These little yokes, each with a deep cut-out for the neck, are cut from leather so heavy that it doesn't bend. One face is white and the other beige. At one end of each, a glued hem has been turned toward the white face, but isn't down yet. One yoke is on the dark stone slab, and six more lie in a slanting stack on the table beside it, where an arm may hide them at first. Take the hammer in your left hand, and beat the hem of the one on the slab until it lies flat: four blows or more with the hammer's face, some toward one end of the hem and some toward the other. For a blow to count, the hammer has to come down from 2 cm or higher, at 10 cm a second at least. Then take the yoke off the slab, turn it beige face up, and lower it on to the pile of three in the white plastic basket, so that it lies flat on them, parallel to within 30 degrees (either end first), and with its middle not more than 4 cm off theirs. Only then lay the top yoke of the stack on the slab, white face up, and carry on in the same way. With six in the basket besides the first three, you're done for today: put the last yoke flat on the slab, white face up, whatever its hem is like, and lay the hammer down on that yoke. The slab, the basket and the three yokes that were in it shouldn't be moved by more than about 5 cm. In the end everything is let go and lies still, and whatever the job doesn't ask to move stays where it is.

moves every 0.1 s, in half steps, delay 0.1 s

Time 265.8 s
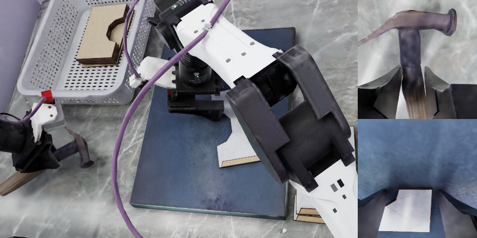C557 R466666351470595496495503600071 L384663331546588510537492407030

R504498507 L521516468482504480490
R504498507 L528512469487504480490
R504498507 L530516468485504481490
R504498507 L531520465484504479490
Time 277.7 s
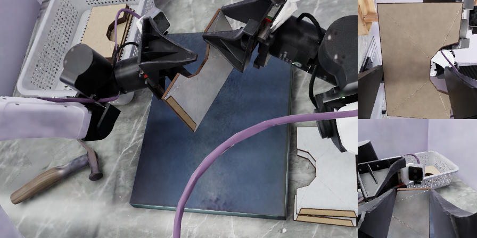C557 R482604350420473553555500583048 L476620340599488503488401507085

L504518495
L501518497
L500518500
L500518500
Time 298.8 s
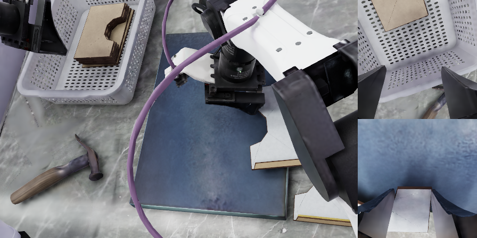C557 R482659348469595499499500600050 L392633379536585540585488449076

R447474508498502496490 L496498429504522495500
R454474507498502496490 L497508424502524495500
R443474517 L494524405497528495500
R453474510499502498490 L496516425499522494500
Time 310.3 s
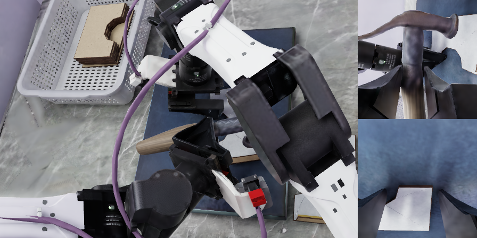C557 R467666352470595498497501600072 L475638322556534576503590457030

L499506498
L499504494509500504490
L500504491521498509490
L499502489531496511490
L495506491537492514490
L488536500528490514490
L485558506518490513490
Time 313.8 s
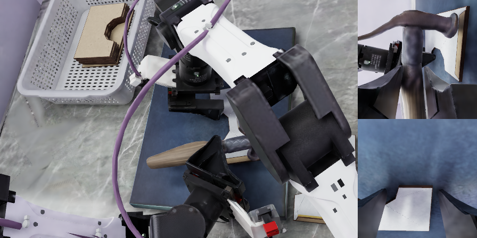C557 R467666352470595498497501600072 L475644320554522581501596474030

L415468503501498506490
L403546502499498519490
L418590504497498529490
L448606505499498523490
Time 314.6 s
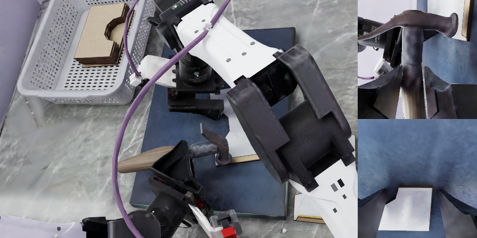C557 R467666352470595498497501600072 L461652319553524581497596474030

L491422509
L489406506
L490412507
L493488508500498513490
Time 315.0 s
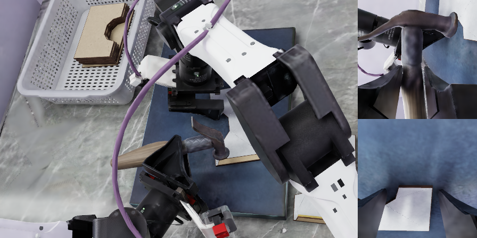C557 R467666352470595498497501600072 L461635319556516581509596475030

L489562506498498526490
L489610506499498528490
L487628505499498523490
L485626506499498514490
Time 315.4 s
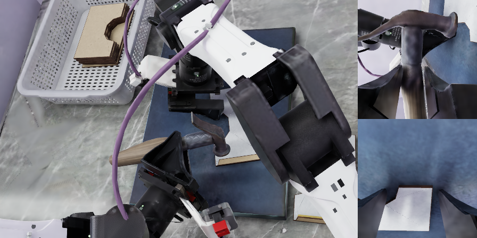C557 R467666352470595498497501600072 L461644319554522581500597474030

L489586506
L492494507
L494422506
L491406505
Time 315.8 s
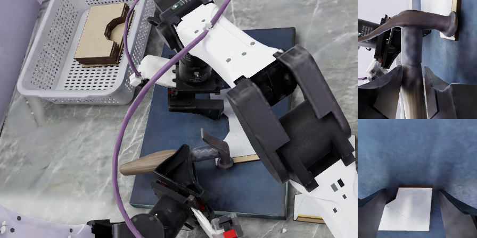C557 R467666352470595498497501600072 L460649319554523581499596474030

L493412504
L496490505500498513490
L490564503498498526490
L487610505498496526490
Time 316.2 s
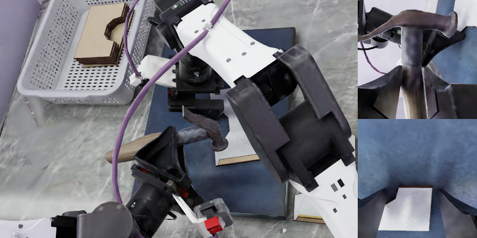C557 R467666352470595498497501600072 L461635319556517581507596475030

L485626506498496522490
L485624506500496512490
L488586507
L492494507
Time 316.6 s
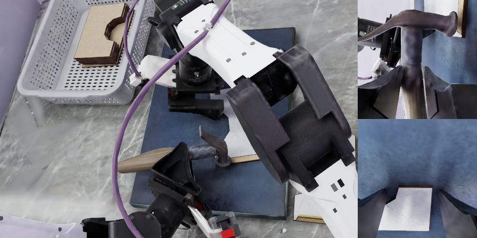C557 R467666352470595498497501600072 L460653319553524582497597474030

L491422505
L518418508494498501490
L543440513490500503490
L562490514484500513490
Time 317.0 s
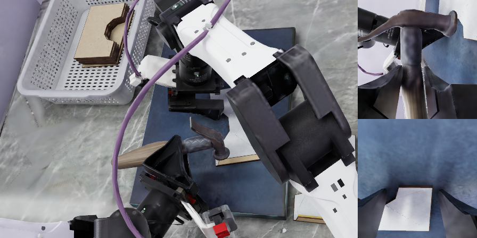C557 R467666352470595498497501600072 L464636319555517582509596474030

L537540509487500526490
L525556512486500528490
L521548514487498523490
L526532515488498516490
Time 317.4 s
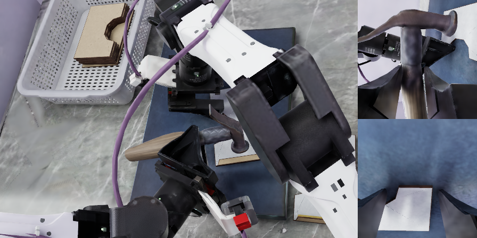C557 R467666352470595498497501600072 L470637319555524580502595469030

L528522514490498510490
L521524514491498509490
L517528514492496511490
L515530515492496511490
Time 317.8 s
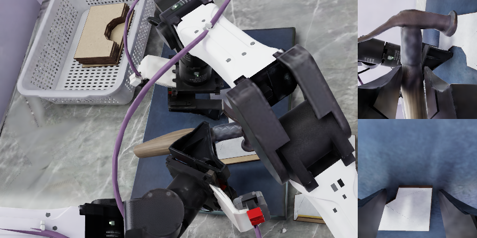C557 R467666352470595498497501600072 L475636320556527578502594466030

L517526514492496511490
L517524514491496509490
L510524515494496510490
L505526513494496510490
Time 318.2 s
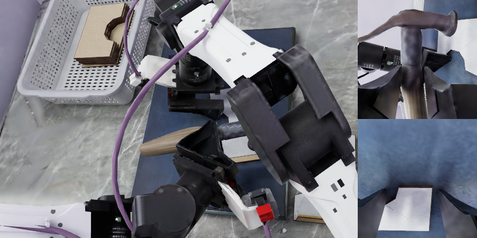C557 R467666352470595498497501600072 L478635320556529578502593464030

L499530514497496511490
L498530513496496509490
L498526513496496509490
L498526513498496508490
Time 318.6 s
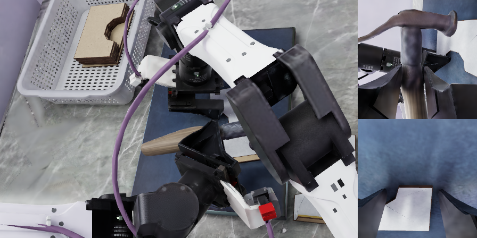C557 R467666352470595498497501600072 L478636320555530578501593463030

L500522512498496508490
L499514507
L501504502
hold
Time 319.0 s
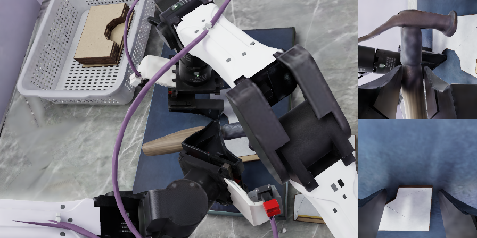C557 R467666352470595498497501600072 L477640322553533578498593462030

L500496500
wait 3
L480502497492498498490
L459506495484496495490
L432512492474494494490
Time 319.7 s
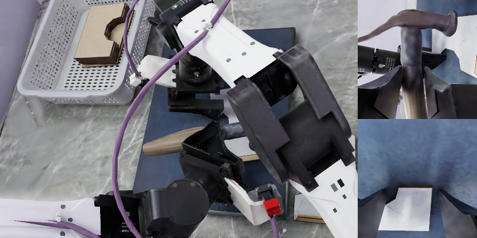C557 R467666352470595498497501600072 L477640321553535578499592460030

L406514490466492491490
L406522487468492495490
L403536485464492497490
L401548481460494501490
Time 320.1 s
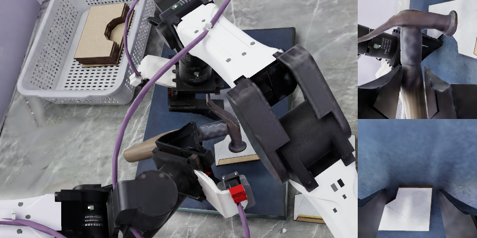C557 R467666352470595498497501600072 L466637321553540575508585448030

L404552482461496503490
L398550480460494501490
L401548477459494500490
L407552476460496501490
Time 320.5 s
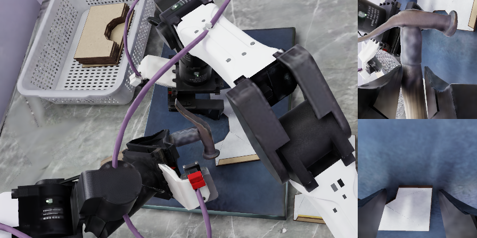C557 R467666352470595498497501600072 L453640320552551569514574435030

L404554475458496502490
L402556474456496503490
L410558472459498504490
L406558474456498503490
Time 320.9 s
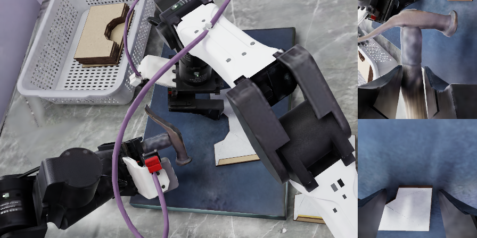C557 R467666352470595498497501600072 L439642320550559563521562424030

L407560476454500503490
L415560478456502503490
L416560480455504502490
L423560480453510501490
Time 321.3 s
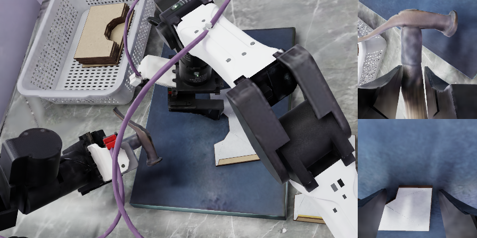C557 R467666352470595498497501600072 L425644322548567556530548417030

L430558481454512500490
L432554480455514497490
L442546477455518493490
L455536479458520489490
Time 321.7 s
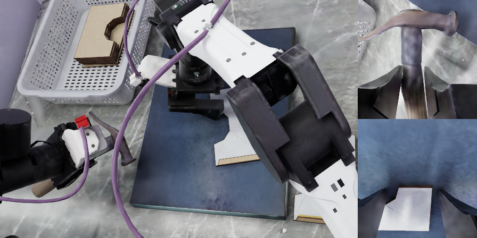C557 R467666352470595498497501600072 L410651325544577546537531412030

L452526487458518486490
L456518490461520483490
L464516488463520482490
L457522484459518479490
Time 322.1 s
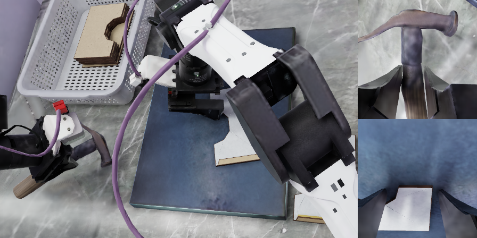C557 R467666352470595498497501600072 L396654329544584533542514410030

L462524480458516477490
L473522476462516475490
L486532474463512474490
L505534468465512473490
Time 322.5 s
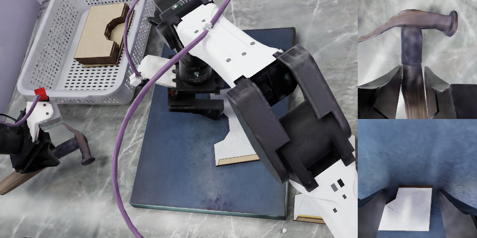C557 R467666352470595498497501600072 L385658331545587521543499410030

L513538466465508473490
L522524465472506474490
L527518465479506477490
L533514468483506477490
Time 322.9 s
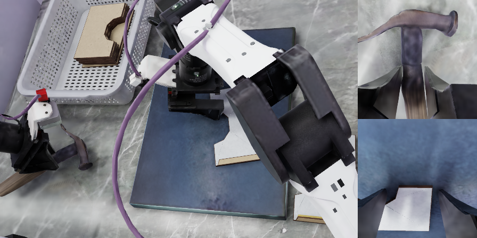C557 R467666352470595498497501600072 L383664331548587511541489410030

L535516467486504478490
L535520467484504479490
L535518467486502478490
L535524465484502479490
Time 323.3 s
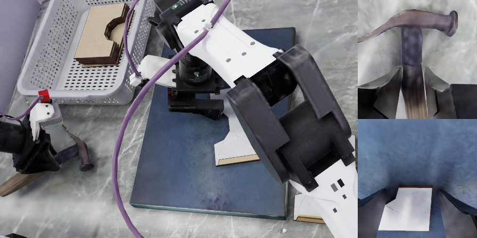C557 R467666352470595498497501600072 L382666332548587510541488410030

L535526460483502477490
L536524458483502477490
L539520454481502478490
L538514452483502477490
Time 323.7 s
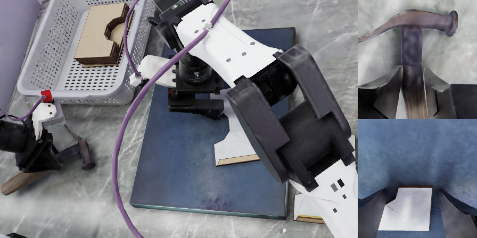C557 R467666352470595498497501600072 L382668333548587510541488410030

L538510452483502477490
L539510451483502477490
L539510451481502478490
L535508456484502479490
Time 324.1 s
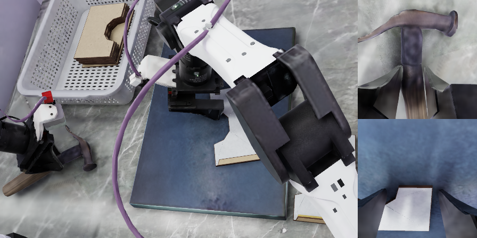C557 R467666352470595498497501600072 L384669332551586509541486410030

L527502467487502484490
L519500476490502490490
L511496487494502494490
L506496494
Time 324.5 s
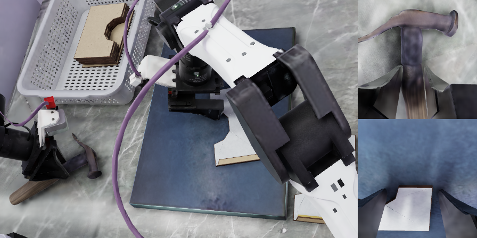C557 R467666352470595498497501600072 L386670328556583504539478410030

hold
hold
hold
L497500504
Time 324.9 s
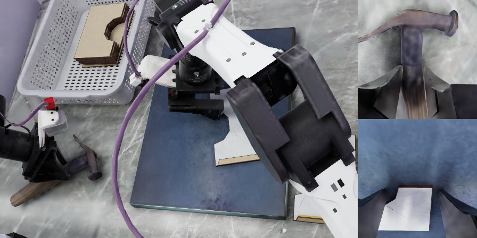C557 R467666352470595498497501600072 L387670327557582503538477411030

L497500504
L497500504
L497500504
L497500504
L497500504
L497500504
R498504501500500500460 L497498504501500502540
R499508503500498500460 L497496504501500502540
R499506503500500500460 L497492504501500502540
R501508502499500498460 L497490504501500502520
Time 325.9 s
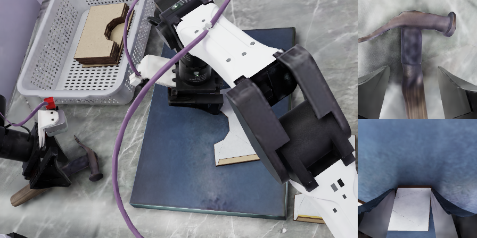C557 R467666353470595498496501600050 L387669327557582503538477411069

R500508500499500498460 L495472507500498500516
R500508500499500498460 L491456512498498501510
R501494502500500504490 L493430517492494493500
R501480502502502508490 L497414515483490486500
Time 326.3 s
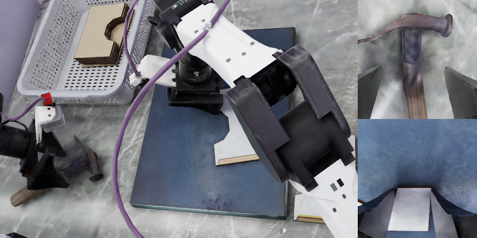C557 R467666353470595498496501600050 L387664329558581503538476411085

R500478500502502508490 L500430504482492487500
R497456499504506520490 L525440496469488481500
R497434499509510534490 L549444489459486475500
R500418500511514546490 L570444498454482470500
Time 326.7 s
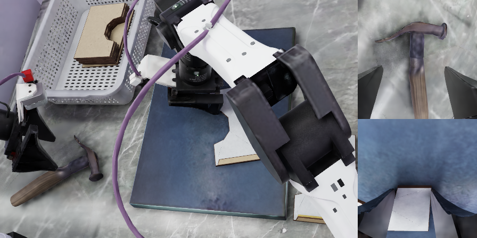C557 R467665353467594499497500600050 L388654333565576501540466415085

R502408499514516551490 L585444506456482469500
R495412503514514547490 L580456500461484474500
R491410505518514549490 L581458502461482474500
R490410503519512551490 L580456509461480474500
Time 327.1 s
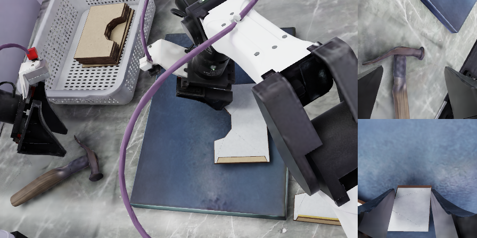C557 R469658352451587506505496600050 L399647335575566493539448424085

R495420498514512547490 L572460511465482478500
R497410504518512549490 L577458515464482476500
R495406507519512551490 L579456516463482474500
R494414501517510548490 L573460517465482478500
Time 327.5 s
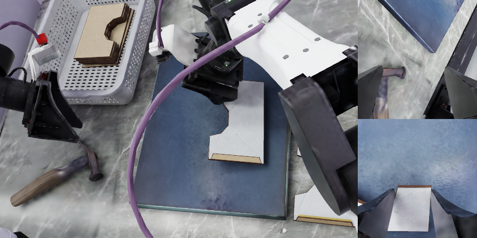C557 R471652351437577514513493599050 L410641337583555490537433436085

R496408500518510549490 L579460519464482476500
R496404500520512553490 L580458522466482475500
R496410497518510549490 L573462526471484477500
R498404501521510550490 L579462532473484476500
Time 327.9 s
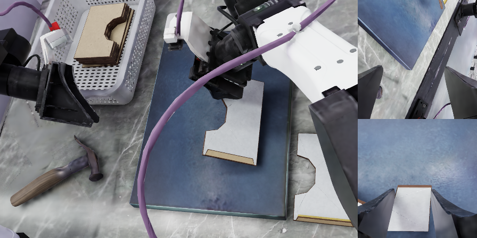C557 R473645351426564522522492597050 L422636338589543487532419451085

R497398504522510552490 L583462535470482475500
R497408499520508549490 L576466536476484477500
R499402498520508549490 L581466536472482474500
R500398500523508551490 L582466533471482472500
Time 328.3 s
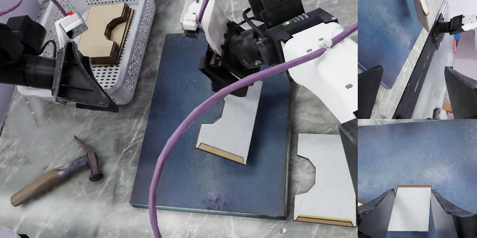C557 R474638351418549531531492595050 L433631342594532489526410466085

R501404497523506547490 L574466528475484475500
R504400495524508548490 L580448534481484474500
R504394495525508550490 L584436541484482470500
R505398493525506546490 L577438540487484473500
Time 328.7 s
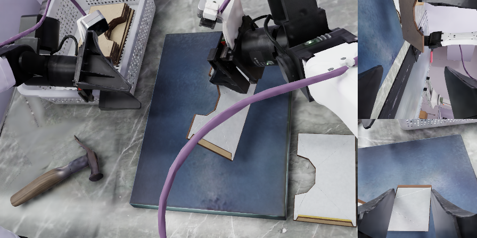C557 R475632351413531539539494592050 L443630344597521492519403485085

R510390493526508547490 L586438537483482468500
R512384493528510551490 L599434535479480466500
R510396490526508543490 L584442529484480470500
R514392488528508546490 L588458520482478471500
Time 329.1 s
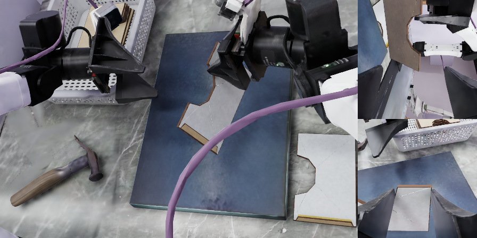C557 R477624351412512546546498589050 L453625346599510493510401495085

R516390487528510546490 L584472511483476473500
R516398484526510540490 L567474509489476476500
R519400485526510540490 L547468511498478480500
R518402488526510538490 L530466513506480485500
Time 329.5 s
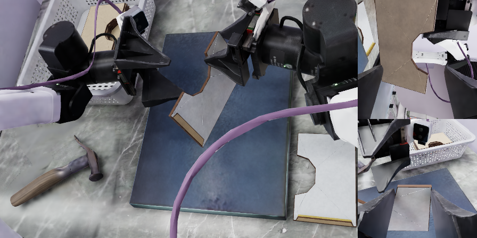C557 R478617351412495548548500588050 L463625345600502496502400508085

R521410489524514535490 L523474513508482489500
R523424492520514532490 L521486509507484492500
R521440493514514526490 L518488508508486493500
R519452494511512521490 L519490506508486493500
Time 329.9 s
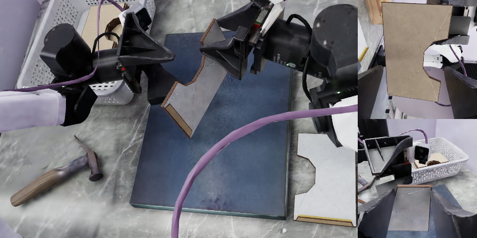C557 R479608350415481549550500587050 L465622344600500498500400508085

R517466498509510516490 L520492503508486493500
R517474498508510511490 L522490502508486493500
R516478500507510508490 L523490501508486493500
R516482500505510509490 L519488506508486493500
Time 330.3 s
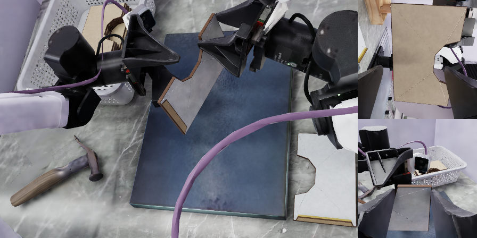C557 R479606349416477550551500586050 L468623343600500498500400508085

R514484501504508507490 L514488508508486493500
R511482499505506504490 L508488511508486493500
R505484497505504502490 L506488511508486493500
R503488496 L506488511508488493500
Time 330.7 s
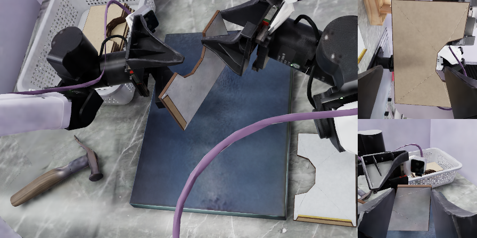C557 R481605350419475553554502584050 L469623343600500499500400508085

R500490496 L505488509508490493500
R498494496 L505486509509492495500
L503490505507494496500
L502494504
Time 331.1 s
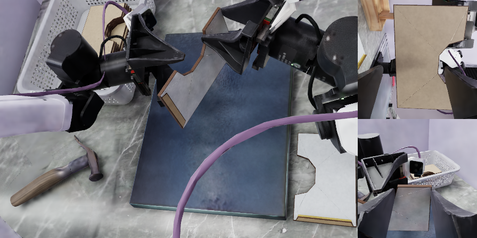C557 R481604350419474553555501584050 L469622344600498503497400505085

L500496500
hold
hold
hold
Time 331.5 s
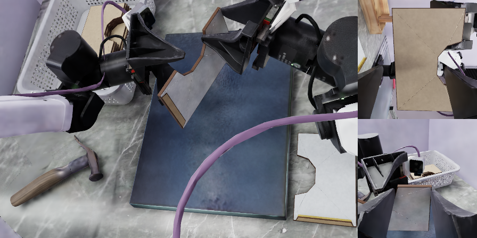C557 R481604350419474553555500584050 L469622344600497504497400504085

L505498493
L510498490
L516498487
L517496486
L517496489
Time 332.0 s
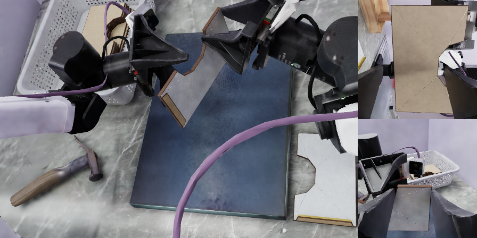C557 R481604350419474553555500584050 L472622342600497503497400504085

L515496490
L512496493
L512496493
L511494492
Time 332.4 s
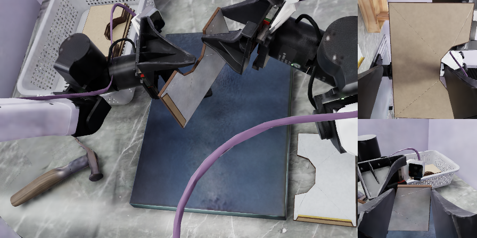C557 R481604350419474553555500584050 L474622341600497503497400505085

L510494493
L506494494
L502496499
hold
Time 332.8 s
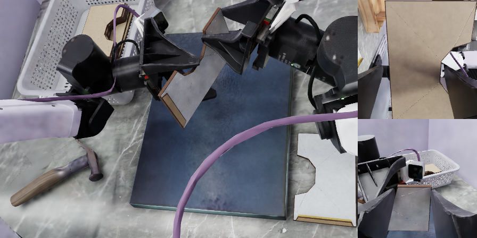C557 R481604350419474553555500584050 L475622340600497503497400504085

hold
hold
hold
hold
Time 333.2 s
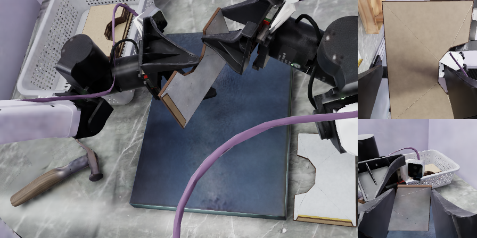C557 R481604350419474553555500584050 L475621340600497504496400503085

L500504500
hold
hold
hold
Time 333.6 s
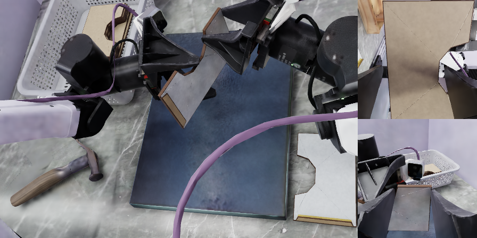C557 R481604350419474553555500584050 L475621340600497504497400504085

hold
hold
L500500500500500500460
L500500500500500500460
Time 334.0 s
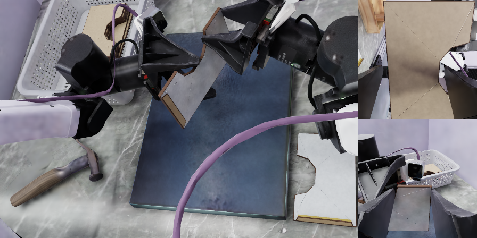C557 R481604350419474553555500584050 L475621340600497504497400504074

L500500500500500500460
L500500500500500500460
L500500500500500500460
L500500500500500500460
